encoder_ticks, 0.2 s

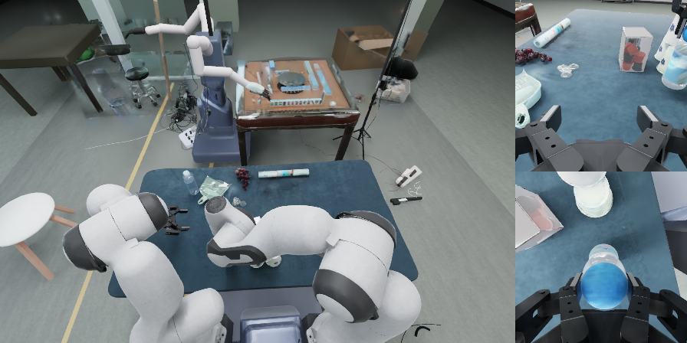R joints 31 6 23 -134 -4 139 117, 299 163 163, -1 0 -100, -97 26 1, 47. L joints 25 22 16 -130 -60 99 110, 428 376 132, 26 -84 -47, -96 -29 0, 85. Camera -67 17 1117, 63 2 -78, 1 -100 -2
2401,2119,2309,522,2008,3635,3377,47,2337,2296,2231,571,1367,3180,3305,85

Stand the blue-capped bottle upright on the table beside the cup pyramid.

2407,2112,2314,499,2010,3655,3388,8,2337,2296,2231,571,1367,3180,3305,85
